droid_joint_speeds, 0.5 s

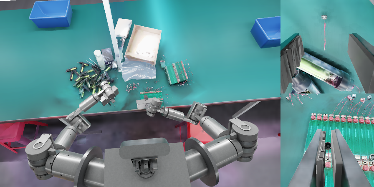R joints 142 -87 -149 -76 -1 88 62, 530 -52 72, 75 6 -66, 9 -100 0, 6. L joints 36 78 -34 -71 -45 105 77, 518 238 52, 0 0 -100, -66 75 0, 42. Camera -105 10 1381, 46 -2 -89, -8 -100 -2

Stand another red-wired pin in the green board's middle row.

[-0.07, -0.02, 0.10, 0.01, -0.08, -0.04, -0.07, 0.96, 0.00, 0.00, 0.00, 0.00, 0.00, 0.00, 0.00, 0.56]
